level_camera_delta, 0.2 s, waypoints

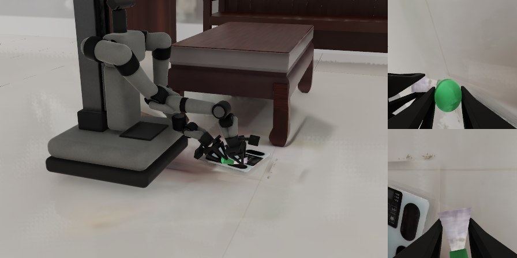R 203 764 1706, 40 90 16, -30 29 -91, 29. L 126 766 1723, 67 68 -29, -54 72 44, 29. Camera 875, 0 34 94, 100 0 0

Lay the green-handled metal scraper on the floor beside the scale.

R500500500500499500534 L500501499500500499471
